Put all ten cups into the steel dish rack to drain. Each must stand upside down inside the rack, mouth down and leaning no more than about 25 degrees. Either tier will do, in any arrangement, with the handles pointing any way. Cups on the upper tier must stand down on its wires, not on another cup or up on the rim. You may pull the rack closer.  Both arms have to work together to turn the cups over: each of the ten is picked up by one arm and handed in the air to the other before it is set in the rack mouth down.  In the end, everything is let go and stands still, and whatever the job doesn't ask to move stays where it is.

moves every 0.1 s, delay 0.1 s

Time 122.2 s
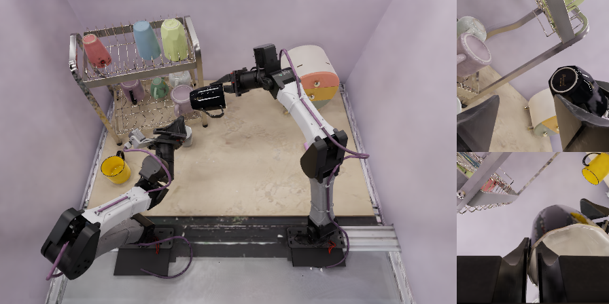C561 R487652399412543522516570430008 L459667375492482598547413488067

R502484502501502503493 L540481455498503458500
R502481501503501504493 L538482468498503466500
R502481501503501504493 L535482479499503473500
R502481501503501504493 L524495497497501487500
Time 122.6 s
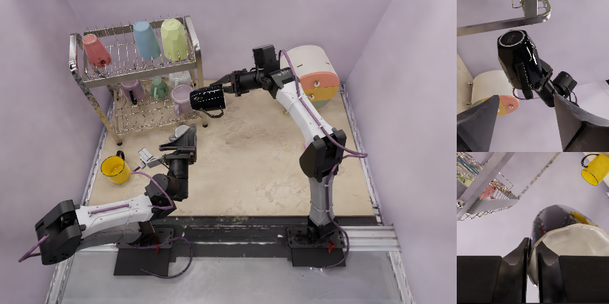C561 R487653400413544522516568428008 L475657359495481598501402481067

R502480501503501504493 L517506507496500497500
R502481501503501504493 L510509508496500502500
R502482501504501504493 L510509506496500504500
R502485500504500503493 L509513505496500507500
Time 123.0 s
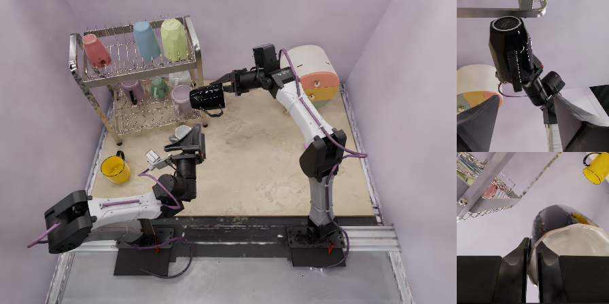C561 R487652400413543522515567428008 L478656359493482598494402482067

R502487500504500502493 L509513505496500507500
R501489498503499502493 L508512505496500507500
R500491497 L508513505496500508500
R500494496 L508513504496500508500
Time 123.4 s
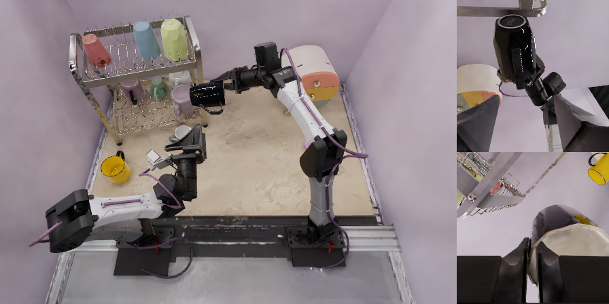C561 R487650401412541524513569429008 L479656360493482598493402482067

R500496496 L506512503496500508500
R500496496 L505511503496500507500
R500497496 L503508502497500505500
R501497497 L502505501498500503500
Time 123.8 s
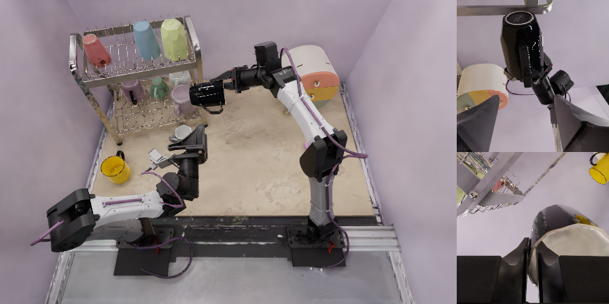C561 R487650401412540524513570429008 L480658361494485599499401485067

R501497497 L500502500
R501498498
L499498499
R500502500 L498497499
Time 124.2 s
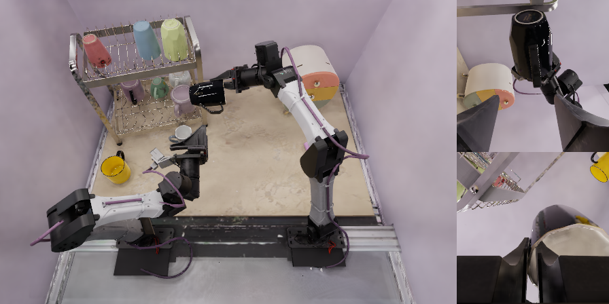C561 R487648400411539524513570430008 L480660361495486599501401486067

R500504501 L498497499
R500504501 L498497499
R500504501 L499497499
R500504501
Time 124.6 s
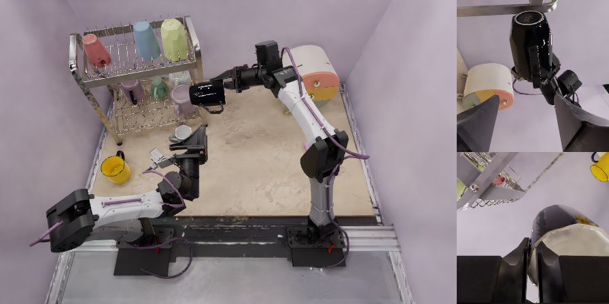C561 R487648400411539524513570430008 L480659361494486599501401486067

R500503501
R500504501
R500503501
R500503501
R500503501
R500503501
R500503501
R500503501
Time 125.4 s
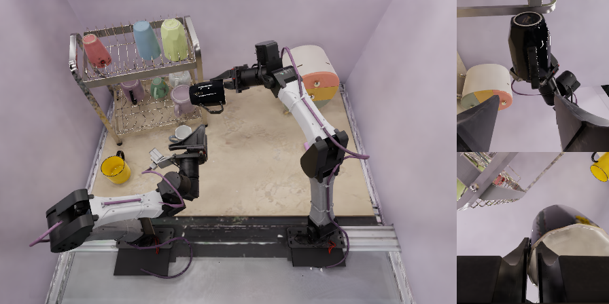C561 R487648400411539524513570430008 L480659361494486599500401486067

R500503501
R500503501 L506502506497503500500
R500503500 L512502512493506500500
R500503500 L513496525491508497500
R500503500 L513492536490509496500
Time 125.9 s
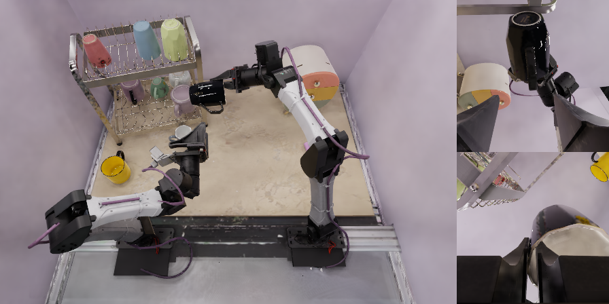C561 R487648400411539523513570430008 L481655364495488599496401488067

R500502501 L511495542492508497500
L511499543494507499500
L511513536494506503500
L508518529495504504500
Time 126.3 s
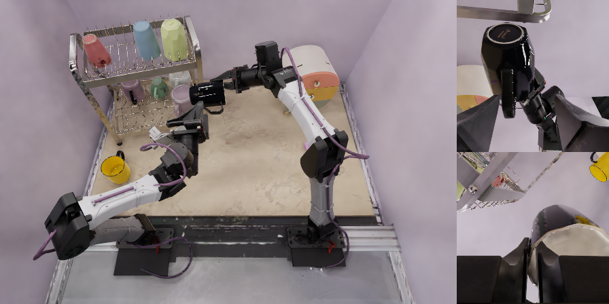C561 R487649400411540523513570430008 L480649375495491599489401490067

L506515516496503503500
L505509508498503502500
L504505503498503501500
L503504502
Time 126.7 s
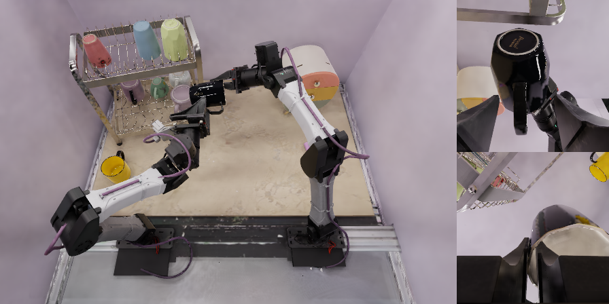C561 R487649400411540523513570430008 L481653380497494600492401494067

L502504502
L501503502
L501502502
L501502501
